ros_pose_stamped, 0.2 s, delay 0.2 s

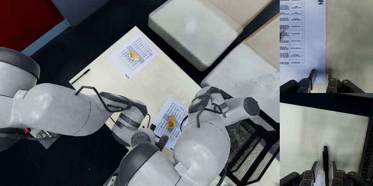R 631 -381 23, -1 -1 -100, 10 -99 0, 31. L 307 -217 14, 6 -15 -99, -99 -15 -3, 28. Camera 340 -113 852, 14 12 -98, 67 -75 0
right_pose: {position: {x: 0.6314, y: -0.3807, z: 0.0226}, orientation: {x: 0.999, y: 0.051, z: -0.004, w: 0.002}}
right_gripper: {position: 0.0311}
left_pose: {position: {x: 0.3066, y: -0.2171, z: 0.0143}, orientation: {x: 0.755, y: -0.651, z: 0.072, w: 0.039}}
left_gripper: {position: 0.0285}

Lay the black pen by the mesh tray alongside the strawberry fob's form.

right_pose: {position: {x: 0.6333, y: -0.3809, z: 0.0156}, orientation: {x: 0.999, y: 0.051, z: 0.000, w: -0.001}}
right_gripper: {position: 0.0001}
left_pose: {position: {x: 0.3064, y: -0.2169, z: 0.0143}, orientation: {x: 0.754, y: -0.652, z: 0.071, w: 0.038}}
left_gripper: {position: 0.0284}
